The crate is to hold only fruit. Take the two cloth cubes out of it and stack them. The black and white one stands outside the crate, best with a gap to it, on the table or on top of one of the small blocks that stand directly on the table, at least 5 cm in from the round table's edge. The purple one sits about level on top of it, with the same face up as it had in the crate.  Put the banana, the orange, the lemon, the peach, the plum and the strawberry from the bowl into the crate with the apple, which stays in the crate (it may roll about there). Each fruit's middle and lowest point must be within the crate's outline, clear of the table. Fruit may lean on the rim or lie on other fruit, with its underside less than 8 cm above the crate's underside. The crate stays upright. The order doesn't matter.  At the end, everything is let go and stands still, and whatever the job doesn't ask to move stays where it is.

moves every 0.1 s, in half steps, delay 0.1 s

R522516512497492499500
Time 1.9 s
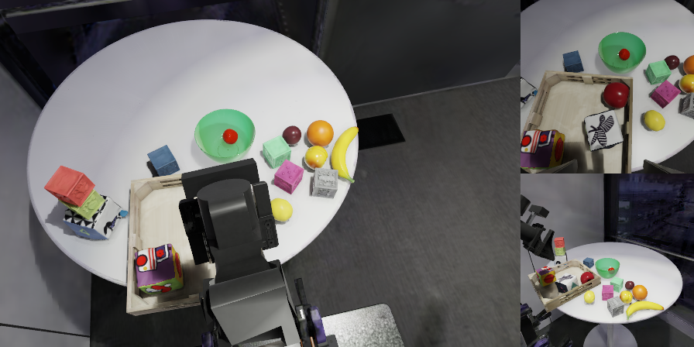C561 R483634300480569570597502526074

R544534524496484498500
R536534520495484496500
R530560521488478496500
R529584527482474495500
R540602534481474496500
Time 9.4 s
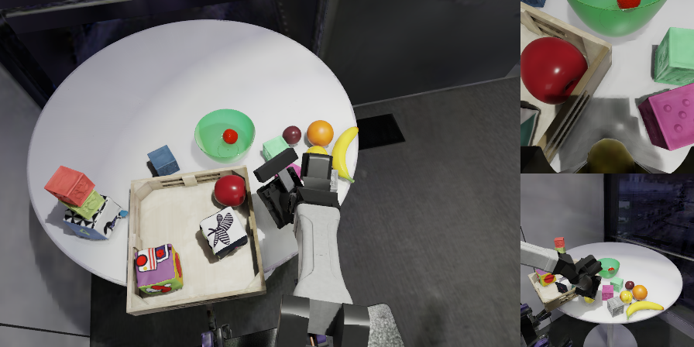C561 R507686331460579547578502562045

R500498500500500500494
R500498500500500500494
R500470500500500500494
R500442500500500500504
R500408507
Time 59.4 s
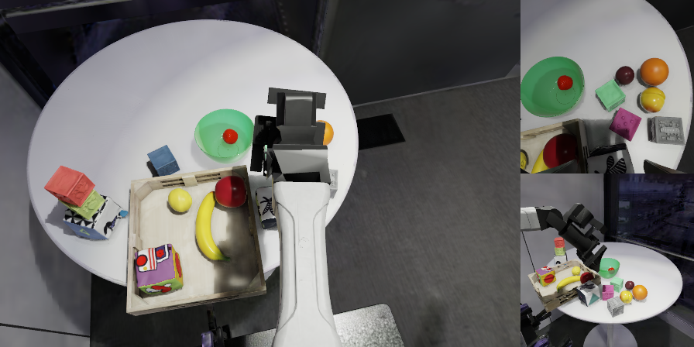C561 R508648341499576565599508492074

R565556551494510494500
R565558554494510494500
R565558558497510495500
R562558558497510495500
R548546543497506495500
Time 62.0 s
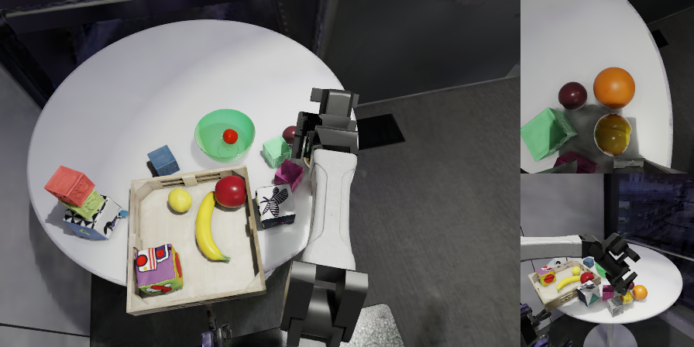C561 R529670359507579561598504482074

hold
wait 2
R506518510
R513536520
R513554525497500499500
R511562521493502500500
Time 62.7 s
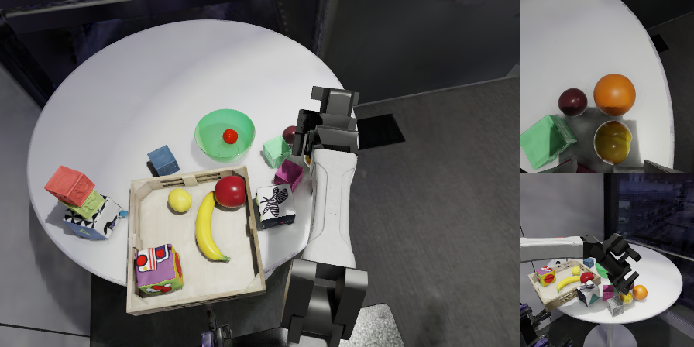C561 R530673362508577563598504483074

R506552517
R502536515
R501524513
R502518515
R502520511
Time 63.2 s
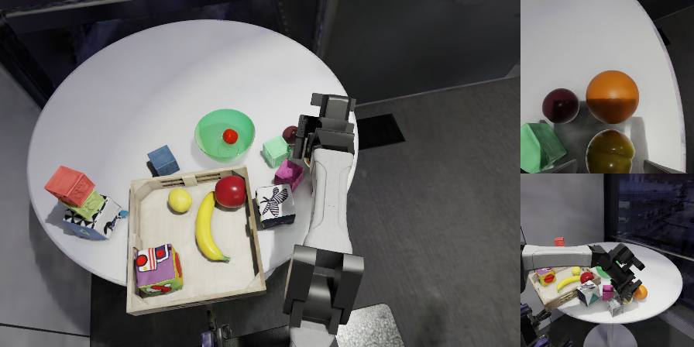C561 R531680365507579561598504482074

R500520507
R500520504
R500520507
R501522509
R500518507
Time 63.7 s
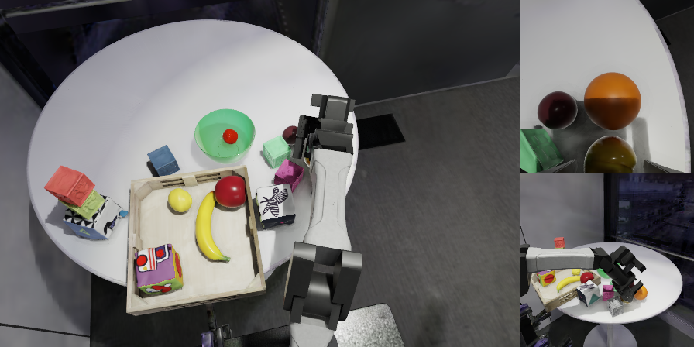C561 R531683367507579561598504482074

R499514503
R498510501
R498506501
R498506501
R498506501
R498506501
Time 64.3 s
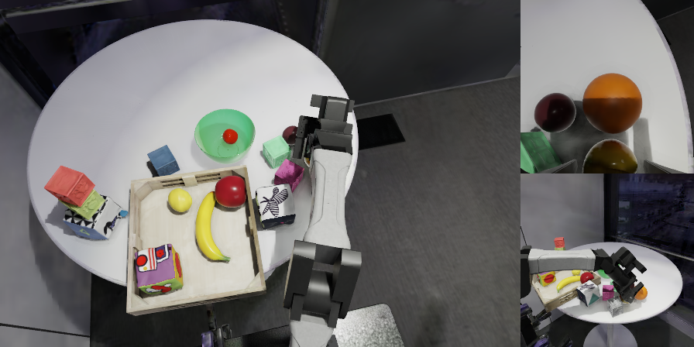C561 R532684367507579561598504482074

R497506499
R499504498
hold
hold
R501502497500500500494
R501502497500500500494
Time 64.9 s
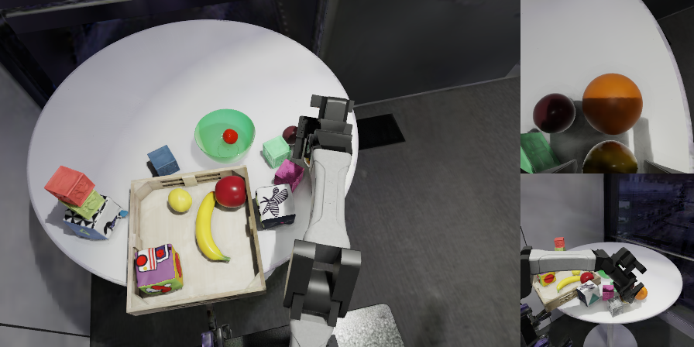C561 R532685367507579561598504482069

R499502498500500500488
R500504496498500501488
R500504496498500501488
R500504496498500501488
R498504497498500501494
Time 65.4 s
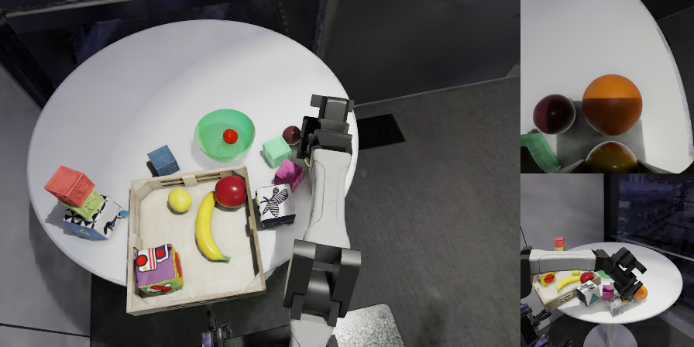C561 R532684368508579561598504482055

R498504497498500501488
R498502497498500501494
R498504497498500501494
R498480497498500501494
R498456497498500501504
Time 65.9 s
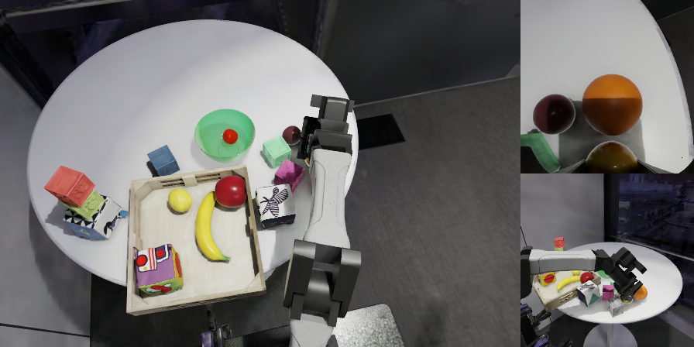C561 R532684367507579561598504482053

R492424498
R490396514511500498500
R467384504512500497500
R441384492512500497500
R411400478506494498500
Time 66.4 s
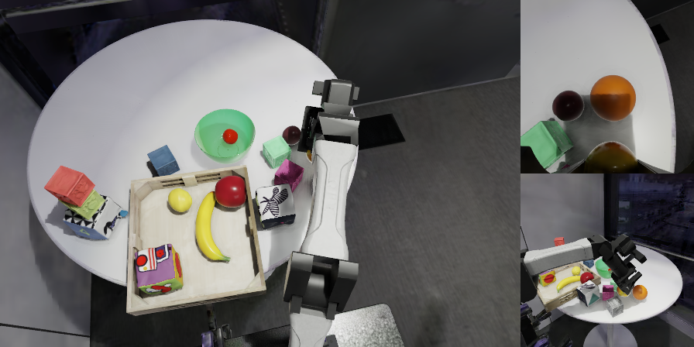C561 R528670363507581558598504482053

R391400467503486498500
R401392468508486497500
R416380472515486498500
R429376474517488497500
R456394483518494498500
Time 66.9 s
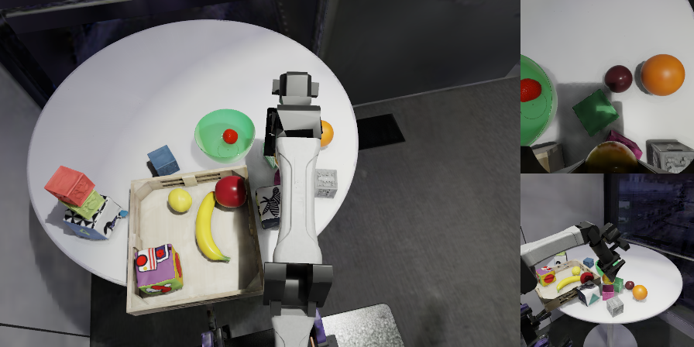C561 R508664355501587550600503493053

R452408481515494498500
R443418474511492498500
R428418465509488499500
R441418478514492500500
R440418476514492500500
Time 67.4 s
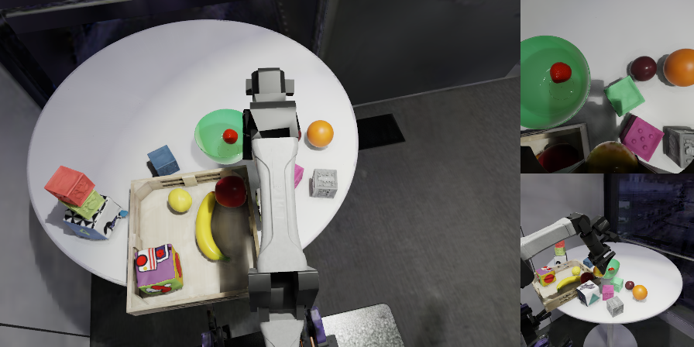C561 R496659350498588547600502501053

R439422470513492501500
R433426465510490501500
R446428475513492501500
R442434473513492501500
R438440469511492502500
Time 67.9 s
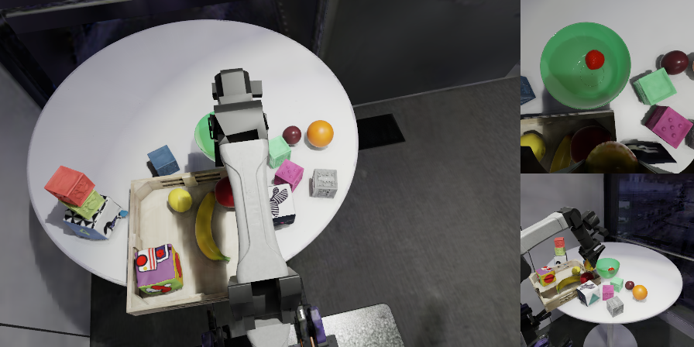C561 R483657344495589545600502508053

R430444461510490501500
R445448466510492501500
R444456467508492502500
R441466466507492503500
R433474465506490501500
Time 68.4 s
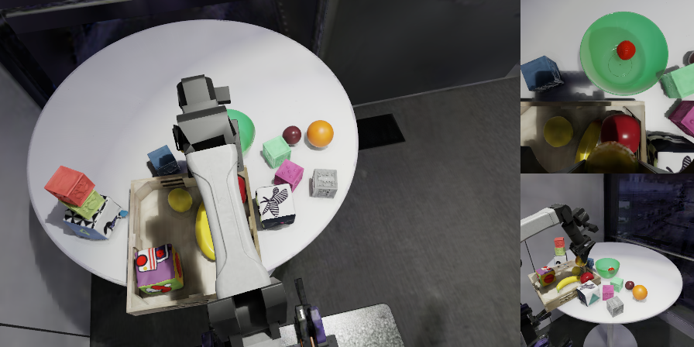C561 R471655338492590542599501515053

R447472472506492501500
R444474471507492503500
R444480471507492503500
R438490466505490504500
R451480474507492503500
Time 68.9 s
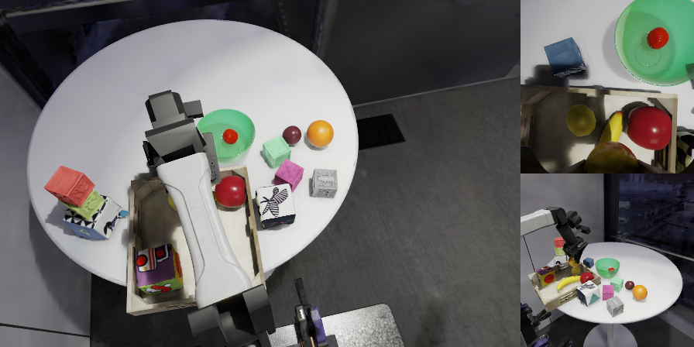C561 R459661331490592538597501523053

R450486473505492504500
R449494475506492506500
R442508473503490505500
R455496477505492504500
R457500480506494506500
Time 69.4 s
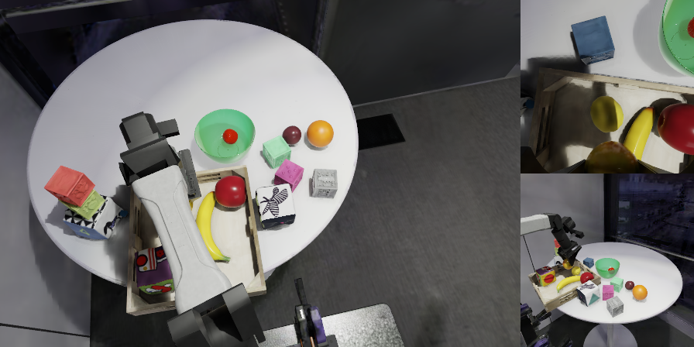C561 R449668325488594533595501531053

R458510482509496506500
R458518479506496506500
R467500481505498504500
R475494490508500505500
R479494501510502505500
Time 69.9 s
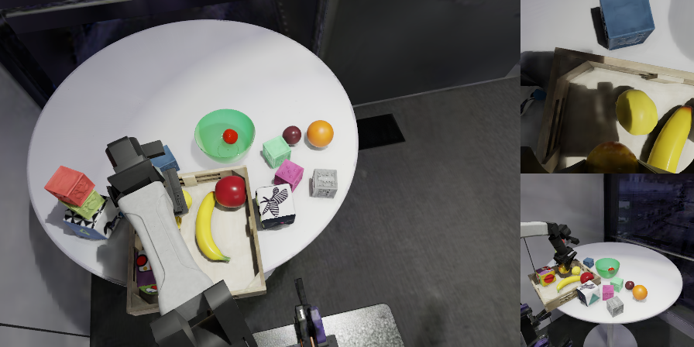C561 R442678321486594532594502534053

R485500498508502505500
R485494498508502505500
R484486501510500505500
R488482503510500505500
R490478504509500504500
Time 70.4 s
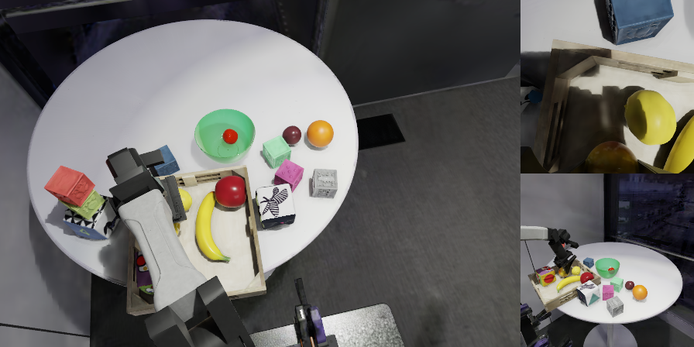C561 R441684320487594532594502533053

R492478503508502505500
R492484503508502505500
R492490503508500505500
R492492503507500503500
R492492503
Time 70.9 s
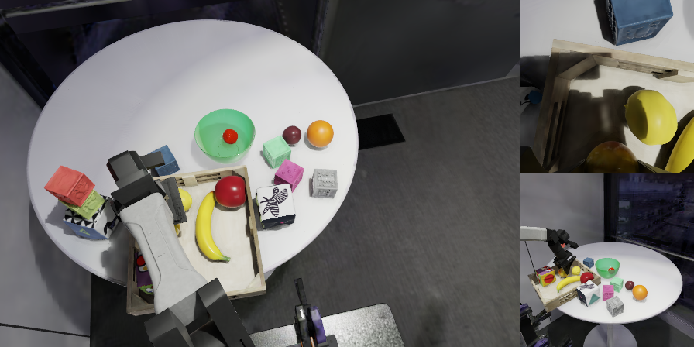C561 R441684320486593534594502533053

R492492503
R492492503
R492492503
R492492503
R494494502
